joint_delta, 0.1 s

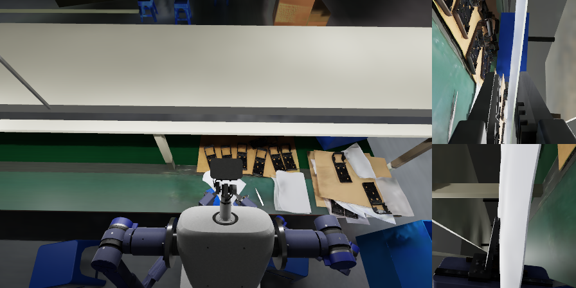R joints -60 56 43 -112 29 -13 71, 301 -74 160, 67 74 -2, -1 -2 -100, 81. L joints 70 100 -51 -101 -12 6 -55, 326 25 160, 77 -63 -14, 11 -8 99, 6. Camera -94 32 1398, 52 0 -85, 1 -100 0

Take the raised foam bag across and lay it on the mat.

R501500499501500499502501 L500500500500500500500494
